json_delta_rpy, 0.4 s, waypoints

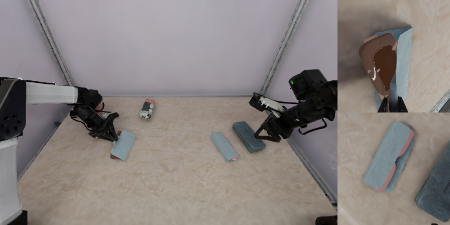R 296 -316 173, 35 37 -86, 71 -70 -1, 60. L 368 239 48, -12 -56 -82, -14 -81 57, 8. Camera -87 3 579, 76 0 -64, 0 -100 0

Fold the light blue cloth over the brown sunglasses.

{"right": {"position": {"x": 0.0, "y": -0.1, "z": -0.2}}, "left": {"position": {"x": -0.2, "y": 0.9, "z": -0.1}, "rotation": {"roll": 0.5, "pitch": 0.0, "yaw": 0.5}, "grip": 0.27}}
